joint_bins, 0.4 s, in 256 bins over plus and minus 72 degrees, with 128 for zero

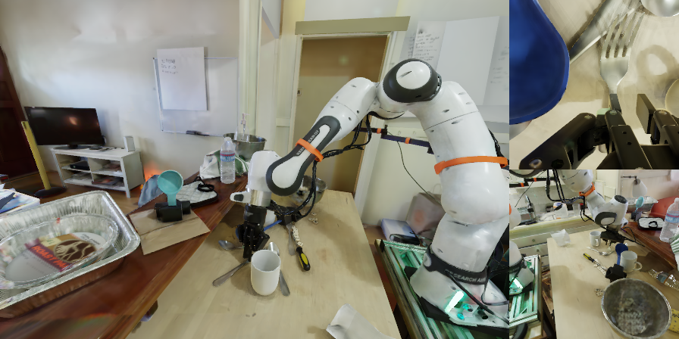R joints -43 34 45 -123 -2 149 -59, 572 92 36, 1 39 -92, -84 50 20, 23. Camera 419 598 529, 26 -90 -34, -96 -29 4

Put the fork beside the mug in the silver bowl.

129 129 127 129 128 128 128 67
